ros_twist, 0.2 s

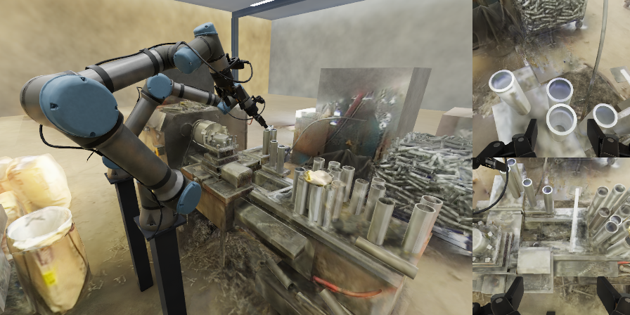R 370 -334 1352, 49 2 -87, 1 -100 -1, 88. L 801 -106 1163, 58 -28 -77, -44 -90 0, 64. Camera -240 -1058 1496, 60 71 -37, 76 -64 0

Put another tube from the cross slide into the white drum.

right_twist: {linear: {x: 0.000, y: 0.000, z: 0.000}, angular: {x: 0.00, y: 0.00, z: 0.00}}
right_gripper: {position: 0.088}
left_twist: {linear: {x: 0.006, y: -0.005, z: -0.021}, angular: {x: 0.00, y: 0.00, z: 0.00}}
left_gripper: {position: 0.064}
